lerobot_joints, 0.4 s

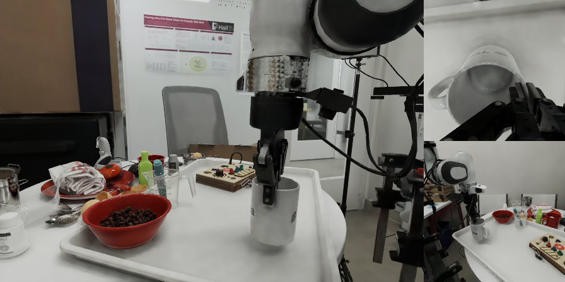R joints 24 21 -4 -149 8 172 15, 408 130 116, 1 1 -100, 5 100 1, 5. Camera 337 519 276, 40 -90 -17, -91 -41 0
{"j1.pos": 23.5, "j2.pos": 21.5, "j3.pos": -4.4, "j4.pos": -149.4, "j5.pos": 8.3, "j6.pos": 171.6, "j7.pos": 14.7, "grip.pos": 6}

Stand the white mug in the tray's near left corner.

{"j1.pos": 29.7, "j2.pos": 26.6, "j3.pos": -5.5, "j4.pos": -142.8, "j5.pos": 8.4, "j6.pos": 169.2, "j7.pos": 21.6, "grip.pos": 0}
